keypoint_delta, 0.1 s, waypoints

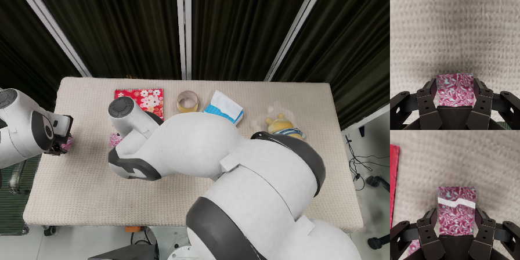R -161 864 290, 2 100 0, 28 0 -96, 58. L -452 847 297, 0 100 0, -6 0 -100, 55. Camera 878, 4 92 39, 100 -5 0

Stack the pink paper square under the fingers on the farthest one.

R502500496507501476494500518 L500500500500501519498501481
